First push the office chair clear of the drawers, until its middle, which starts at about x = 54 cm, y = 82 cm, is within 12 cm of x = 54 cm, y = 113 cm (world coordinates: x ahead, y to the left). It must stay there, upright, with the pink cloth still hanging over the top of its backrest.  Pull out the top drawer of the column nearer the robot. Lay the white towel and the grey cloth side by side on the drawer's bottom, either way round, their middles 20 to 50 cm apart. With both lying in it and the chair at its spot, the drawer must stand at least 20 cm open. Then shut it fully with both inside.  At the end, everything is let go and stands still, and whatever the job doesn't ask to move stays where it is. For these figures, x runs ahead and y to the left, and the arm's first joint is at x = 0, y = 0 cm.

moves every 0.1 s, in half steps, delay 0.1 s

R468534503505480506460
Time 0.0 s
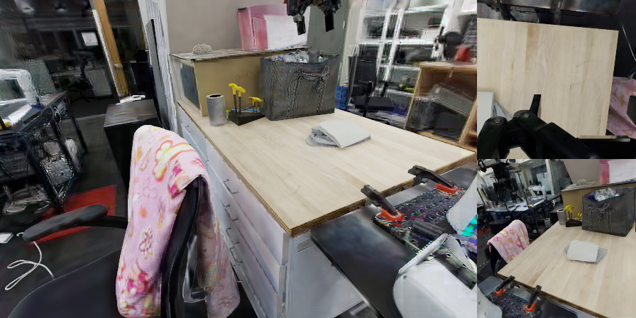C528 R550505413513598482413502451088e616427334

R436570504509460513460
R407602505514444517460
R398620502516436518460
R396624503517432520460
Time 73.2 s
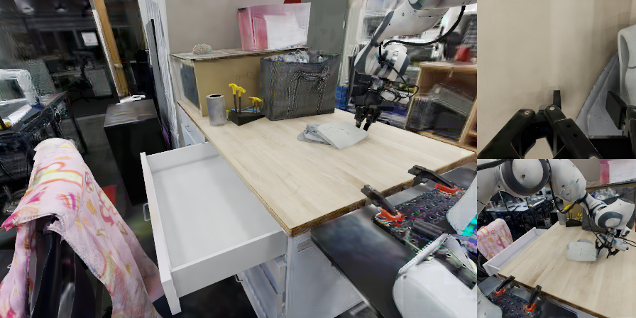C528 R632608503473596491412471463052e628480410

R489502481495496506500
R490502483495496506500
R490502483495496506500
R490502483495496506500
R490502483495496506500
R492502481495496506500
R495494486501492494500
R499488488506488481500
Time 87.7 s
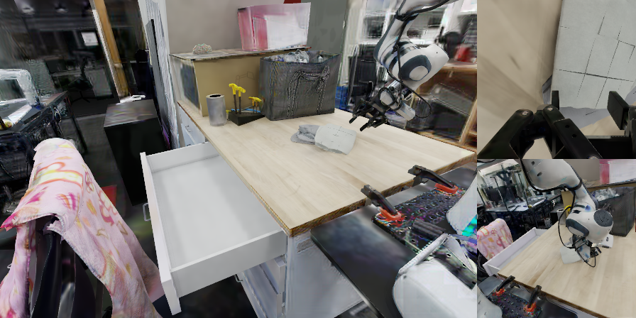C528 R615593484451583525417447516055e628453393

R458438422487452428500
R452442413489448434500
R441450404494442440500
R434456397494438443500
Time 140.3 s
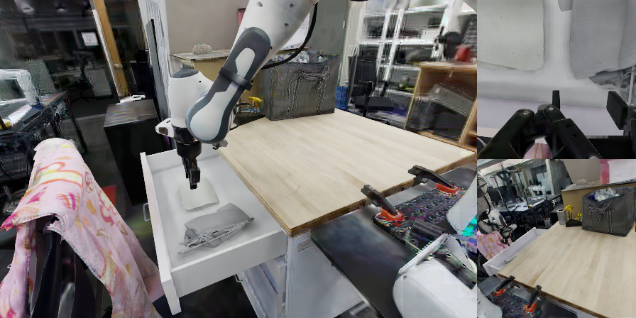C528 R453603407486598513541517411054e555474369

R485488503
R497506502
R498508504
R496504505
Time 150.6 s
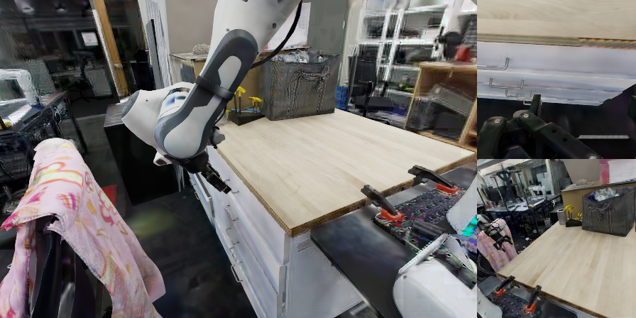C528 R484601397545583532548508413089e548476352

R496500501
hold
hold
hold
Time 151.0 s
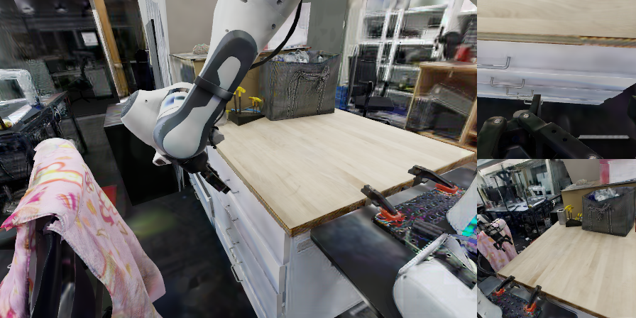C528 R483601397545583533548508413089e548476352

hold
hold
hold
hold
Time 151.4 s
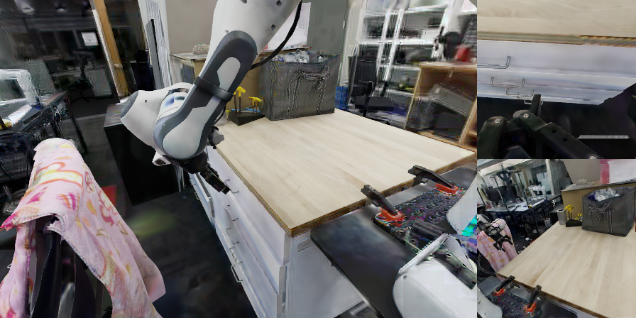C528 R483601397545583533548508413089e548476352

hold
hold
hold
hold
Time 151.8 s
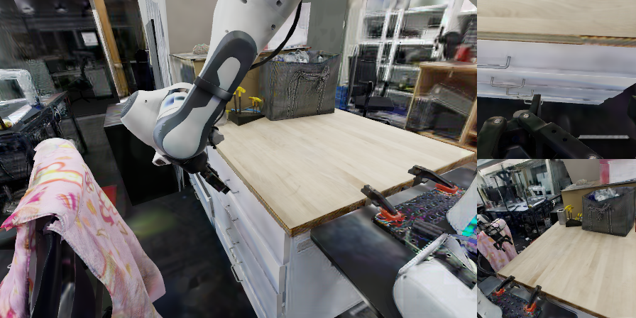C528 R483601397545583533548508413089e548476352

hold
hold
hold
hold
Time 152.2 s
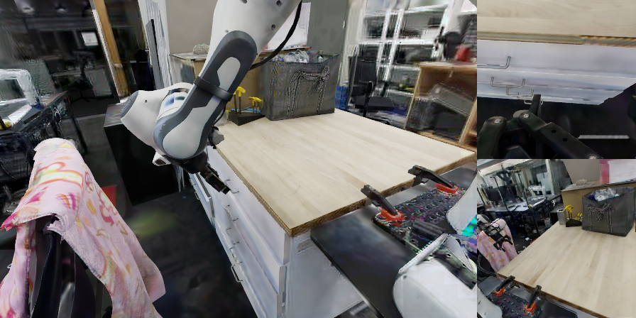C528 R483601397545583533548508413089e548476352

done
